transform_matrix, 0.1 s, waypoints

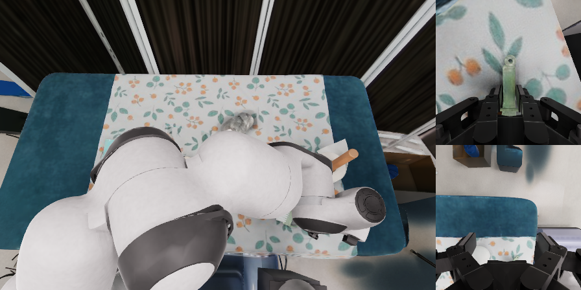R 300 -576 319, -1 0 -100, -100 -9 1, 84. L 248 -300 21, 0 0 -100, -91 42 0, 20. Camera 150 -3 831, 39 3 -92, 8 -100 0
right matrix: 0.090 -0.996 -0.010 0.300 -0.996 -0.090 -0.003 -0.576 0.002 0.010 -1.000 0.319; gripper: 0.084
left matrix: -0.416 -0.909 0.003 0.248 -0.909 0.416 0.001 -0.300 -0.002 -0.002 -1.000 0.021; gripper: 0.020

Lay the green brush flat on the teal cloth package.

right matrix: 0.085 -0.996 -0.012 0.299 -0.996 -0.085 0.001 -0.575 -0.002 0.012 -1.000 0.319
left matrix: -0.417 -0.909 -0.001 0.248 -0.909 0.417 0.004 -0.298 -0.003 0.003 -1.000 0.071; gripper: 0.000
